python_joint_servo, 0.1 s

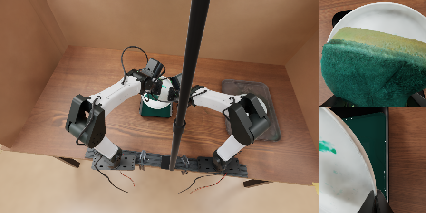R joints 36 92 56 -18 10 40, 340 -35 114, 56 20 -81, -4 -96 -27, 2. L joints -32 86 67 -40 -10 -17, 337 72 182, 52 -14 -84, -22 -97 2, 48. Camera -185 49 870, 52 -1 -86, 2 -100 2
right.servo_j([0.628, 1.613, 0.970, -0.315, 0.169, 0.693])
right.gripper.move(0.002)
left.servo_j([-0.559, 1.502, 1.168, -0.694, -0.170, -0.290])
left.gripper.move(0.048)

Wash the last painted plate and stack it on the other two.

right.servo_j([0.646, 1.568, 0.965, -0.294, 0.193, 0.709])
right.gripper.move(0.000)
left.servo_j([-0.578, 1.503, 1.155, -0.680, -0.184, -0.265])
left.gripper.move(0.044)
